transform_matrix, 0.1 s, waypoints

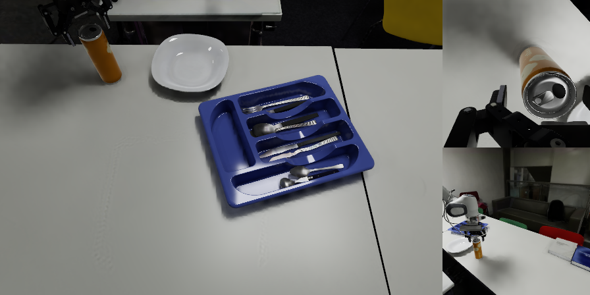R 396 -222 146, 0 -1 -100, -65 76 0, 86. Camera 946 89 627, -46 0 -89, 0 100 0
matrix: -0.760 -0.650 0.000 0.396 -0.650 0.760 -0.006 -0.222 0.004 -0.004 -1.000 0.146; gripper: 0.086

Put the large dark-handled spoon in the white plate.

matrix: -0.761 -0.649 0.001 0.396 -0.649 0.761 -0.001 -0.222 0.000 -0.001 -1.000 0.176
